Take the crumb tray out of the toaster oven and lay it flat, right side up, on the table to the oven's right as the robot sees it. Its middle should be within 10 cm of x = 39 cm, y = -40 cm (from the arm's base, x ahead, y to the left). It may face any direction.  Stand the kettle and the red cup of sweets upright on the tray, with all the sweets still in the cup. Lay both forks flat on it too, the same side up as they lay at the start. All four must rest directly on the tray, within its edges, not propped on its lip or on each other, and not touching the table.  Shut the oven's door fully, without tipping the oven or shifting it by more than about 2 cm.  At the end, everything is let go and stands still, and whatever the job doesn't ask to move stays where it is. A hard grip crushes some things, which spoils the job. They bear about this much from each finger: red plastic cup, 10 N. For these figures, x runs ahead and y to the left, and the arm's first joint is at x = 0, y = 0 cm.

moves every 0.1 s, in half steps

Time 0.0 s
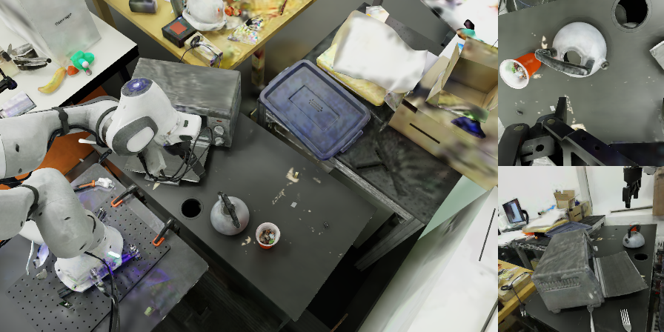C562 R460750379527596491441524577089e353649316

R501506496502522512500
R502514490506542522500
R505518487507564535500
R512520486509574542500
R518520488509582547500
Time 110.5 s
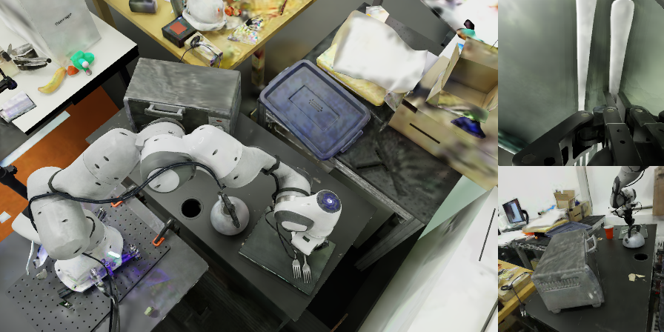C562 R547820335493599485599508507013e449694361

R499498497499498502516
R498498499499500502506
R497466501
R499432504
R489412522517504500500
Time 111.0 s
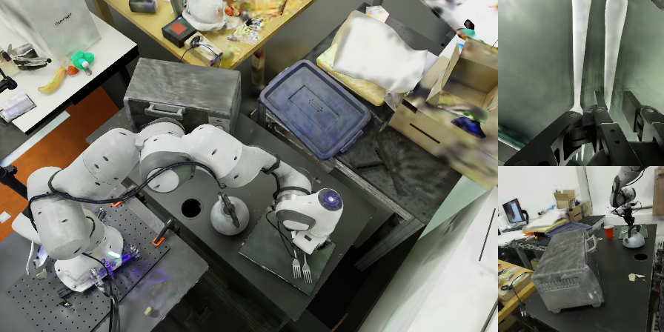C562 R548818335494599484599508508024e449694361

R477398540535506499500
R459408565562512497500
R442424585585514497500
R431436593599516494500
R427440596604516492500
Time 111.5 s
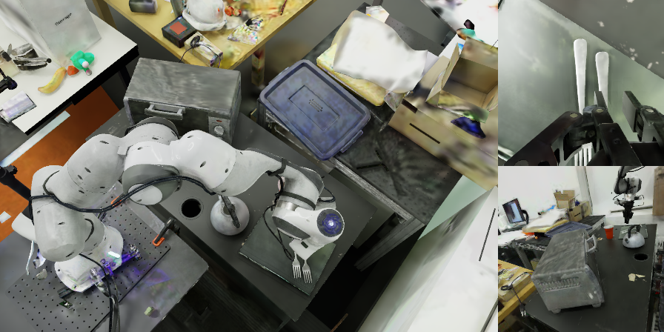C562 R546805347497597526600503500024e446681349

R427440596603516490540
R428440600603516490540
R429440601601518489540
R433440598600518488540
R441448584584518488540
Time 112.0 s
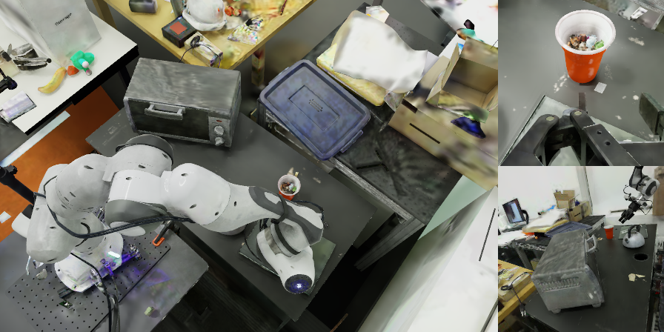C562 R536795364508560580599501490059e444676332

R448454570571516490531
R464470546545512494522
R478484528525508497513
R487494516510504497500
R491496512505504498500
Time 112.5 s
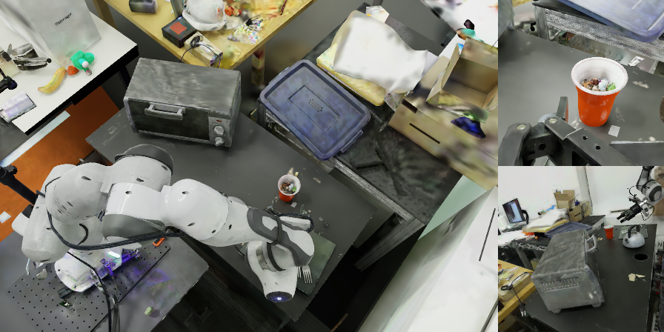C562 R532790371513539591599501486087e444676327

R493498508
R490500503
R491500501
R494498500
R496496499
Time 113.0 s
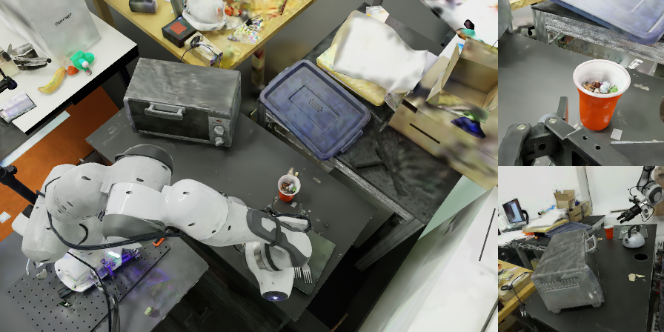C562 R531791372515537592599500484087e444676327

R498496499
R499496497
hold
hold
hold
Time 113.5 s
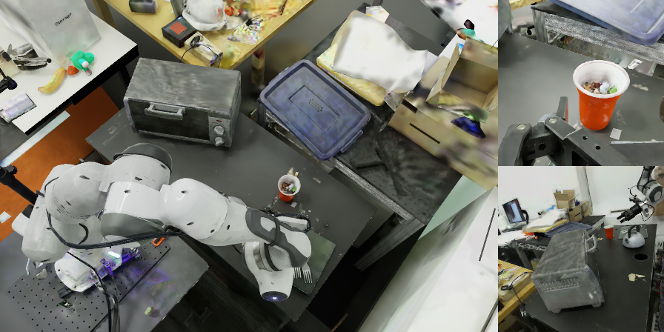C562 R531790371515537592599500484087e443676327

hold
hold
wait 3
R502530505
R502560512
R504590521
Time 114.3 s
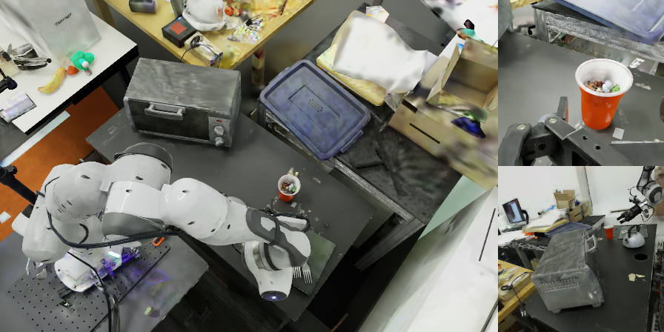C562 R530791372515537592599500484087e444676328

R509614527
R518614542
R527606556
R533584567
R537568575
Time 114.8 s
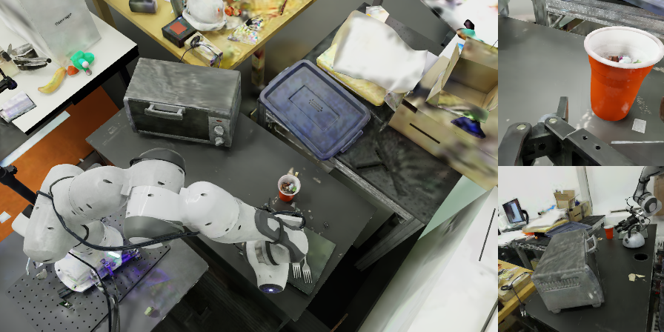C562 R529808381514537592599502484087e450686330

R536550571
R533538563
R531530547
R528526533
R526524521
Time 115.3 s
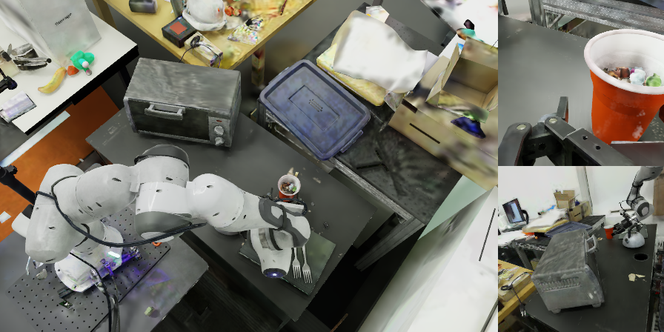C562 R531812391514537592599501485087e452690334

R524522516
R522522511
R519520507
R519520506
R517520505
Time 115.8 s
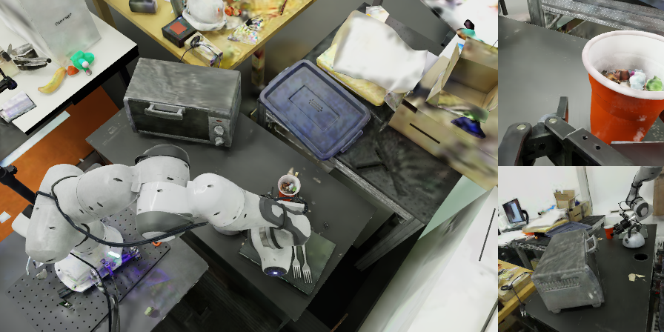C562 R532812392514537592599500485087e453691335

R517520505498502499481
R517520505498502499481
R515516506500502500484
R512512503500502500494
R506494500
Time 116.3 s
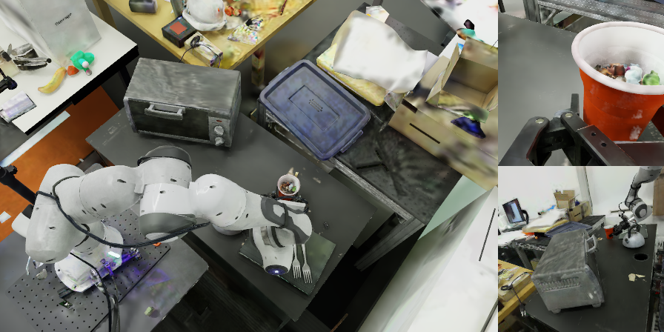C562 R534814393515538591599500484067e454693335

R503478497
R501462496
R500452496
R495438496
R493428495
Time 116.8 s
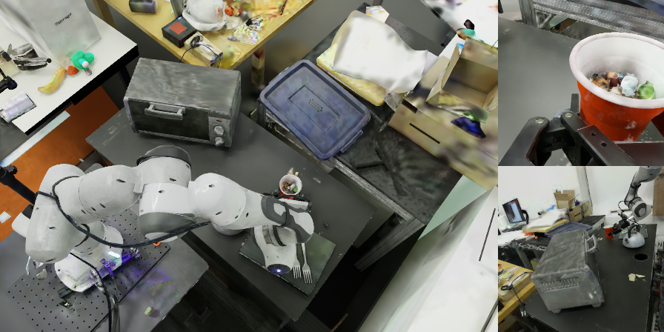C562 R536812394515538591599499484067e453692335

R487422495
R479420494
R473436493
R470452494
R468468494500496506500
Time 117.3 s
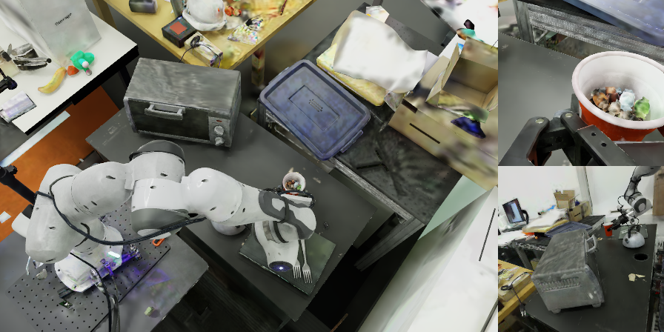C562 R538803394517537591598498483067e451686335

R468476494500496506500
R470480494499496504500
R471480493
R474478494
R481480494
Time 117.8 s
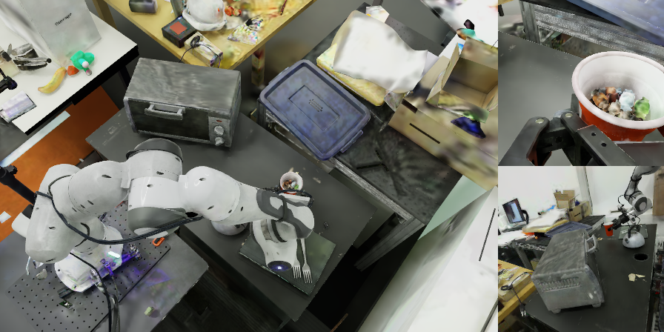C562 R535801393515538591599500484067e449684335

R489486496
R494494498
hold
R501504503
R504504501
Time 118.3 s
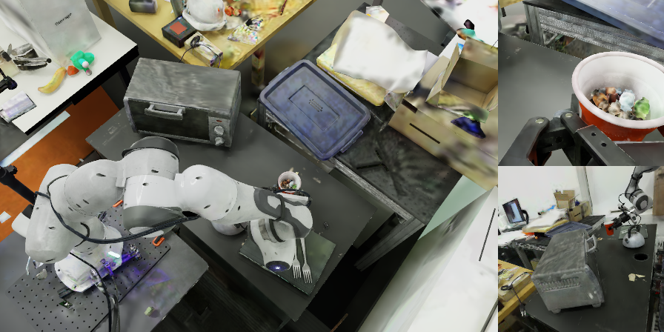C562 R533799393515538591599500484067e448682335

R506504502
R506504502
R506504500
R506506500
R506506500
R506506500
R529504475500514500500
R550504449500526500500
R575504420500540500500
R588504404500550500500
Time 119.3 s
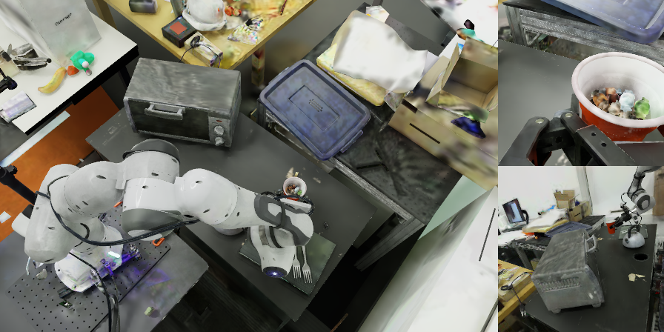C562 R540799386525537589596501473067e448682333

R590504394500554500500
R586506392500554500500
R575506388498550499500
R568508385496548499500
R559508379496548499500
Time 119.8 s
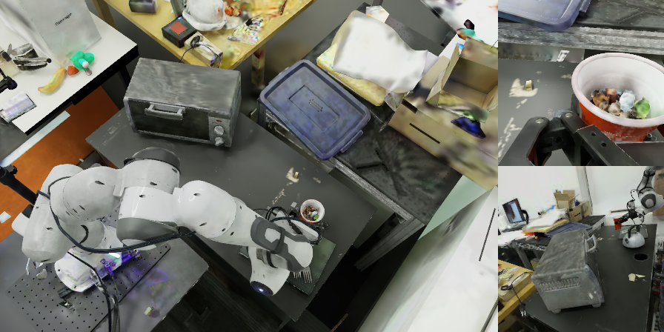C562 R554799364552536577583502444067e448682328

R552508374496546500500
R542512383496542500500
R537514392496538500500
R527524427496528500500
R517534457494518500500
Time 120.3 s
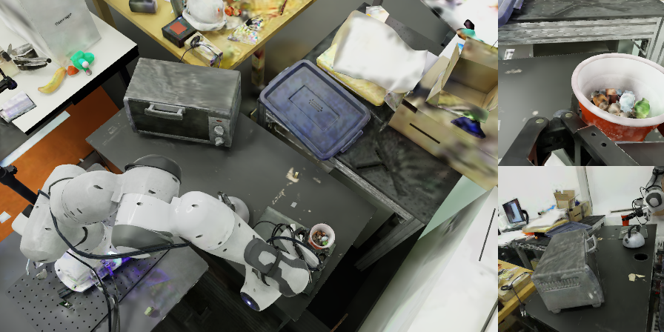C562 R561800345568536564568503427067e448683324

R511538483494510500500
R507536492494506500500
R509526495494506500500
R508518497494506498500
R508510497494504498500
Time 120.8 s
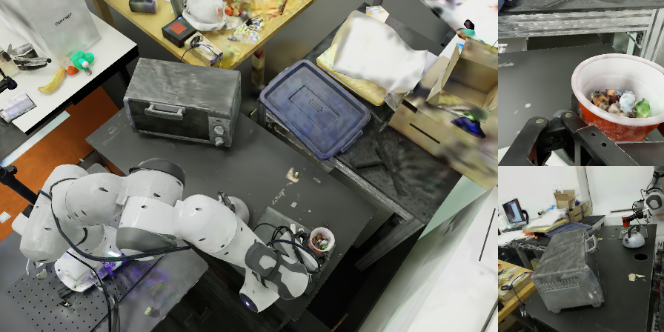C562 R561803343569537563567502426067e449685323

R506508496496504500500
R505520498496504500500
R505532498496504500500
R505536498
R504534500
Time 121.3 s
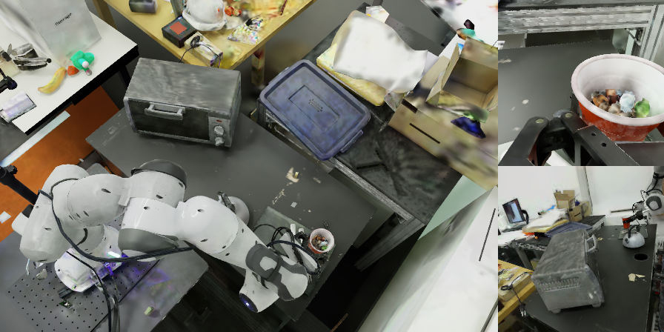C562 R561805343569537562566502425067e450686323

R504524500
R506514500
R504510500
R504508500
R502510501
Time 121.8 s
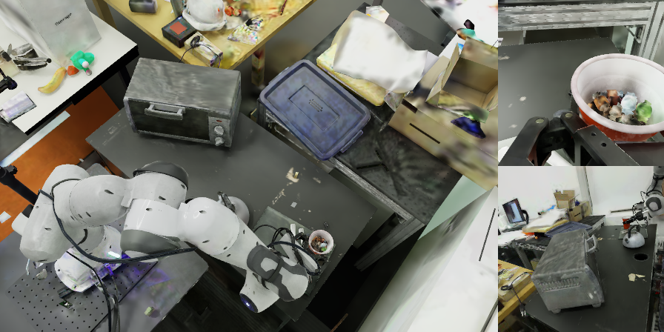C562 R562807343569537562566502425067e450688323

R502510501
R502510501
R500508500
R500504500
hold
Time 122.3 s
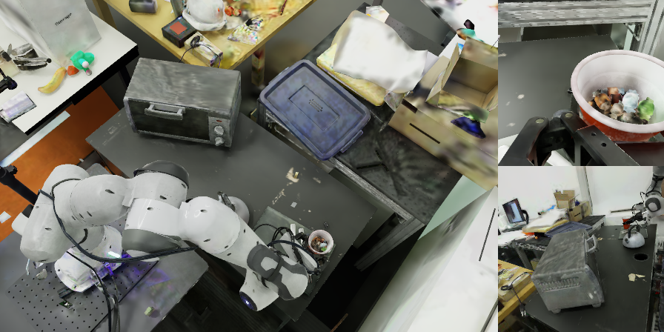C562 R562809343570538561565501424067e451688324

hold
hold
hold
R500500500500500500519
R500498500500500500519
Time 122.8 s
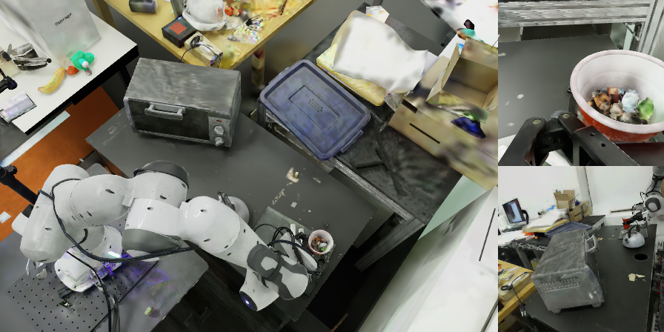C562 R562809343570538561565501424070e451688324

R500500500500500500516
R500500500500500500506
R481496484
R461490467
R442484451
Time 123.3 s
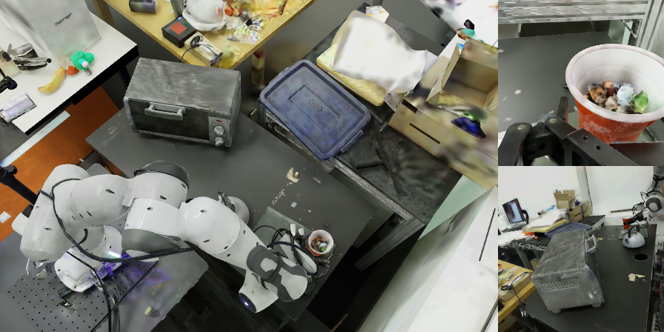C562 R561810340570539560565500424086e450687323

R425474444
R419440448
R417412454505496498500
R410382477499486504500
R399364499492476510500
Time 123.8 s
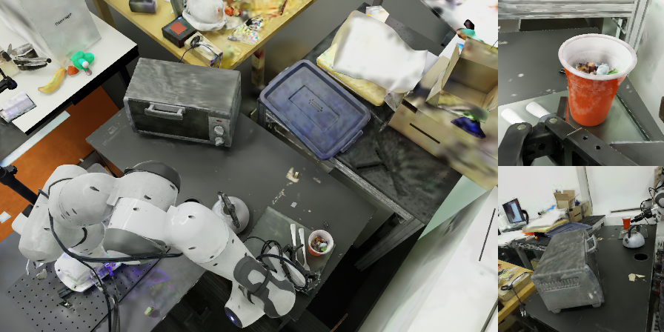C562 R552802330569540560566498425086e444679321

R378362535478458522500
R362368561466446532500
R349394577451440530500
R343416586443440525500
R338440586437438518500
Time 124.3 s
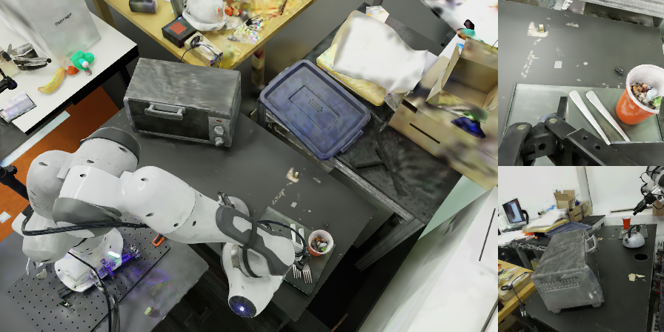C562 R532784340539566565589492455086e427659328

R334456580435436513500
R336462572434434510466
R336464566432434507466
R339462563432434507469
R339462563431434505480
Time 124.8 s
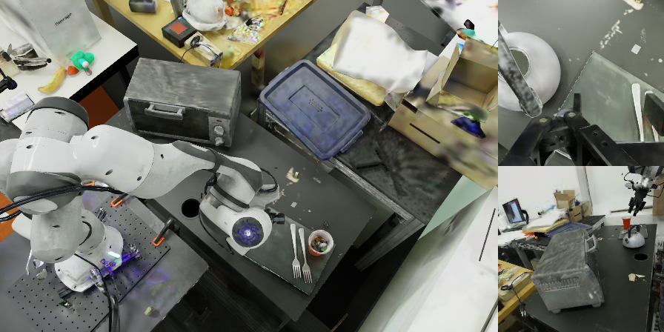C562 R508778355510592539599488504058e407648336

R342462562432436503489
R345462559435438502500
R366468544445448502500
R385474529455458504500
R418484502471476503500
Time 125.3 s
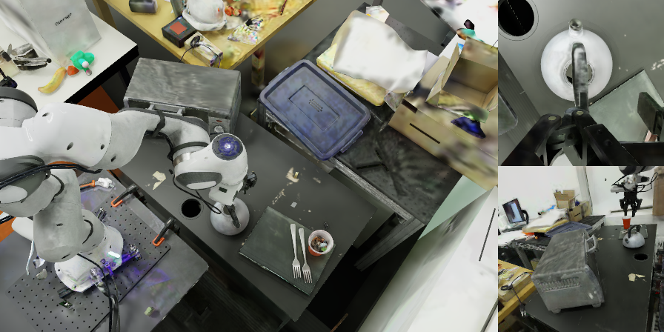C562 R487773369502600506591496542052e390644337

R446490485481488503500
R464496473490496504500
R470498473491500505500
R474498474491500505500
R474498474491500505500
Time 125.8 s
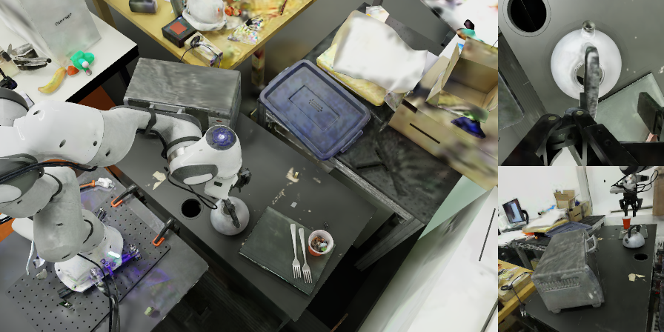C562 R484772369501600502589498545052e388643337

R478496478494500504500
R486496486
R493496491
R497498497
hold
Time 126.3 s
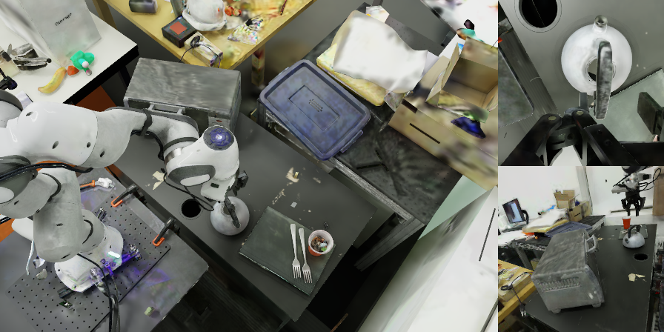C562 R482772366500600500589500545052e386643336

hold
R503502503
R503502503
R503502503
R503502503
R503502503
R504502501
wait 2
R504528501500502500500
R504556500500504500500
R504580500
R504598500501504498500
R504590500
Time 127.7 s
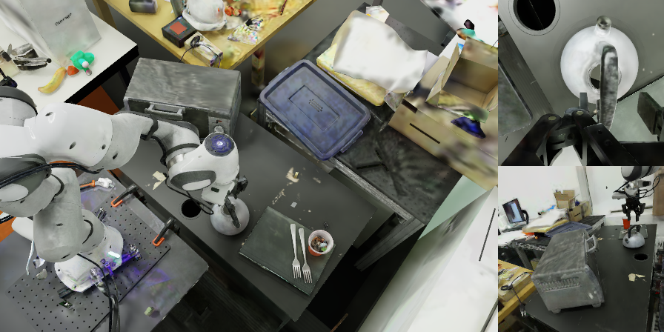C562 R481779366499600500590501544052e390644338

R507578499
R507558499
R507542499
R507528499
R507520499
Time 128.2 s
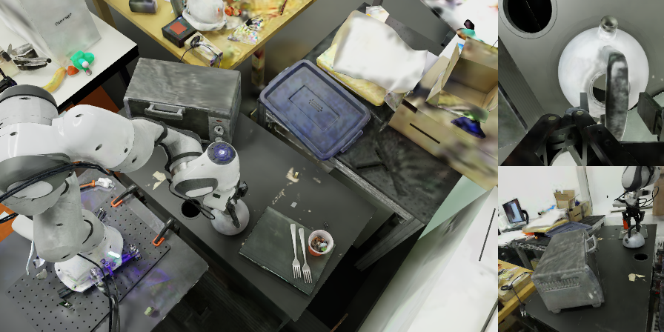C562 R481790366499600500590501543052e399646340

R506512496
R506508496
R506506496501500498460
R506504496501500498460
R506504496501500498460
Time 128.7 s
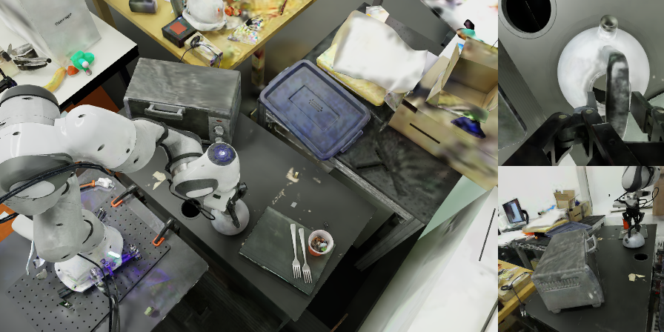C562 R481791366499600500590501543034e400646340

R505506498501500498462
R503504499501500498471
R500504500500500500479
R500472500500498500479
R500438500500498500479
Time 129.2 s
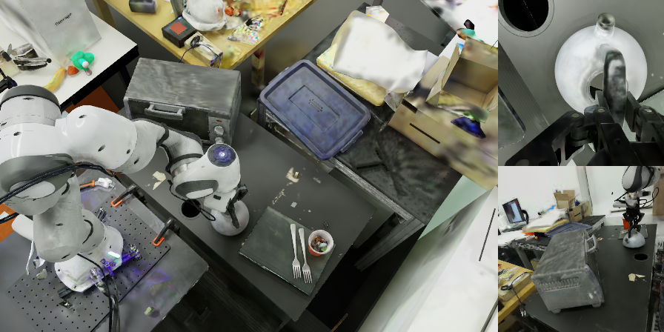C562 R482791366500600500590500543021e400646340

R499412502
R497388503
R494404504
R490428503
R488456502
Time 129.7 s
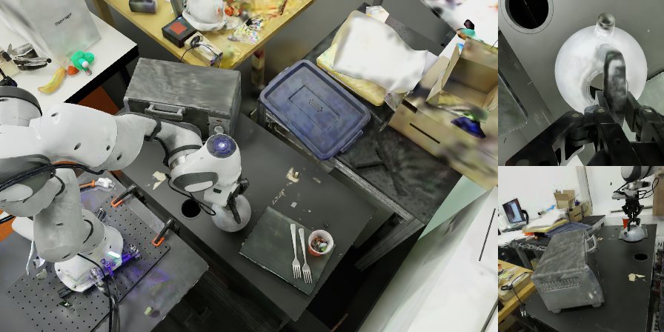C562 R483780366501600500590499543021e392644338

R489472500
R489480500
R489480500
R491480501
R495482502
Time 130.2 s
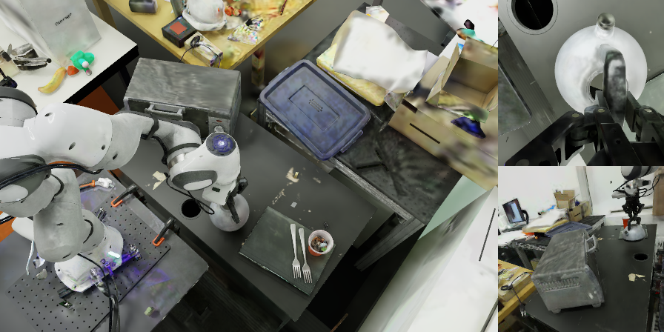C562 R482778366499600500590501543021e390644337

R497488501
R500494500
hold
R500504500
R500506500
R500506500
R500506500
R500506500
R500506500
R500504500
R502504501
R502504501
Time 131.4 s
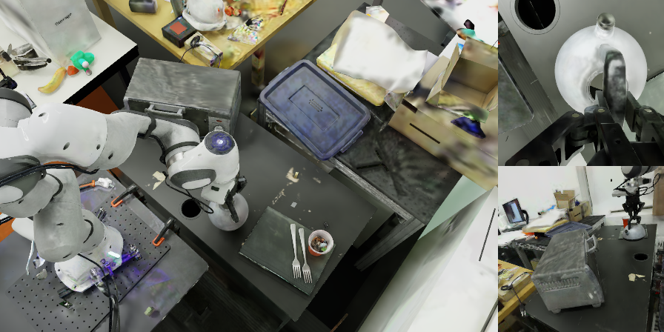C562 R481776366499600500590501544021e389643337

R504502501
R504502501
R504500501
R504500501
R504500501
R538502481501508498490
R570502459501514498490
R614506431501522498490
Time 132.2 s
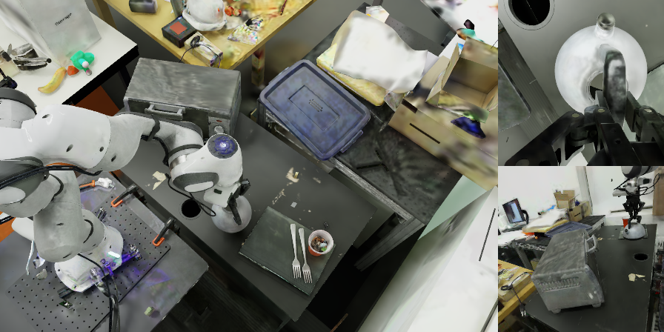C562 R486776363500600500592500540021e392644337

R645510412500528500490
R662514401499530502490
R667518401499530504490
R638534424500526506490
R610546447500520506490
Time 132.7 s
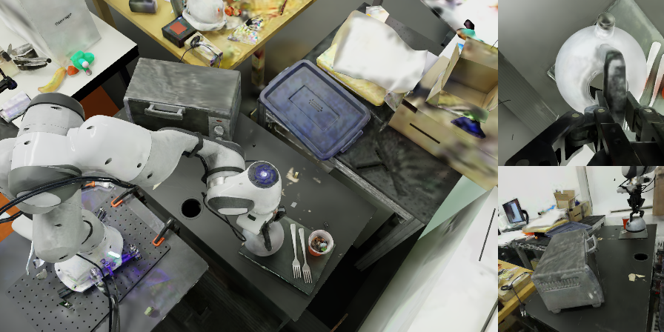C562 R512778344503600499597497523021e409649338

R565552477501512507490
R534550496502506505490
R516536504503504503490
R510522506
R508508507
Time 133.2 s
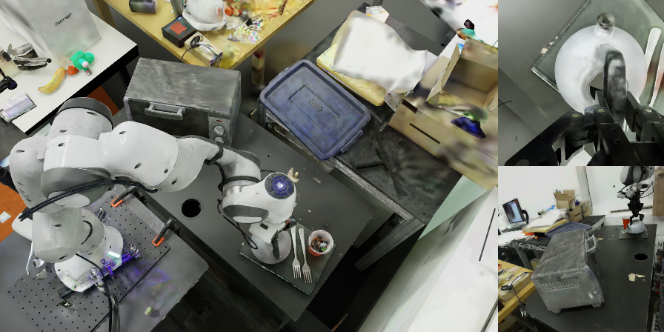C562 R518786341500600498598500520021e419654340

R506500507
R506498507
R506498507
R504510506
R504522506
R504526506
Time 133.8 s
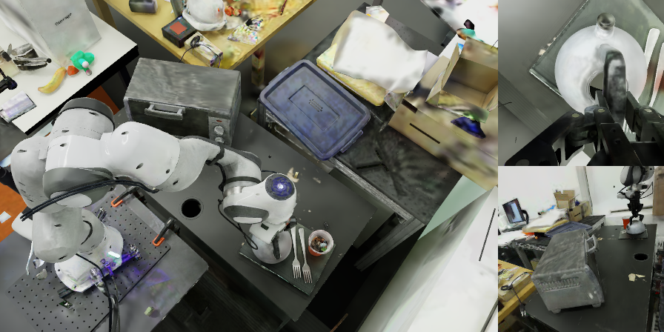C562 R518788342501600499598500519021e420654340

R502526505
R502518505
R502508505
R502502505
R502498505
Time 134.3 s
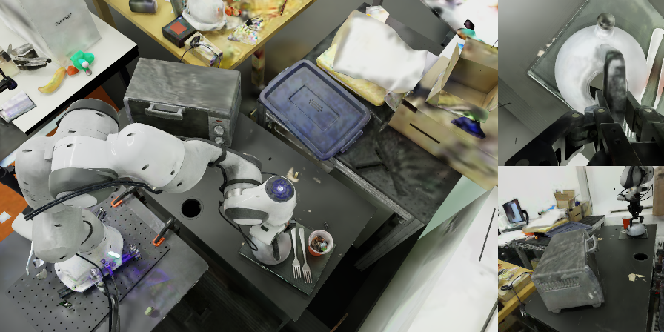C562 R518790342500600499598500519021e422656340

R502498505
R502498505
R502500505
hold
hold
